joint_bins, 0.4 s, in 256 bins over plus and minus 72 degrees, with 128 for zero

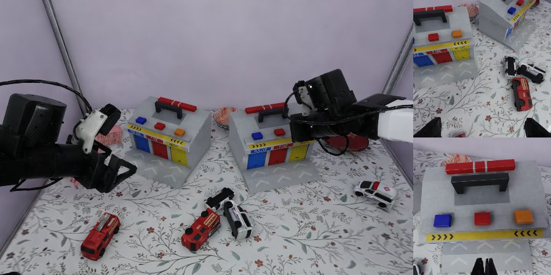R joints 32 95 76 -25 14 14, 410 -181 204, 73 17 -66, 23 -97 -1, 0. L joints -30 51 53 -41 8 3, 233 235 254, 61 -51 -61, -63 -78 2, 79. Camera -173 39 657, 77 2 -64, 2 -100 -1

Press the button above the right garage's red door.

128 128 128 128 128 128 0 134 104 108 103 120 124 214
